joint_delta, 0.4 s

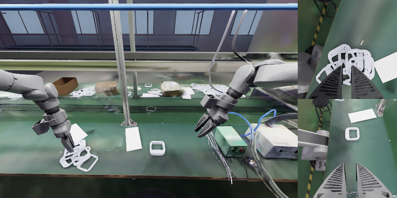R joints 45 -71 -129 -103 37 -17 62, 336 -238 161, 0 41 -91, 100 0 0, 33. L joints -48 55 158 -80 130 -19 54, 321 447 55, -8 -10 -99, 92 38 -11, 24. Base. Camera -117 24 627, 86 0 -50, 0 -100 0

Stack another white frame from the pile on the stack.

R500500500500500500500501 L519497494524489498506501 B500500500
